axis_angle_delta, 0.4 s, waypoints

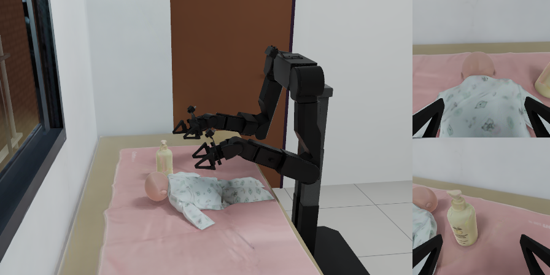R 489 -90 166, 86 44 -23, 44 -89 -6, 99. L 443 229 166, 94 1 -34, 1 -100 0, 99. Camera 583 1779 832, -11 -93 -34, -99 11 0

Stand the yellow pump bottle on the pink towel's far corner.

right position: 1.3 4.8 -4.3; rotation: -0.25 0.06 0.97 17.7
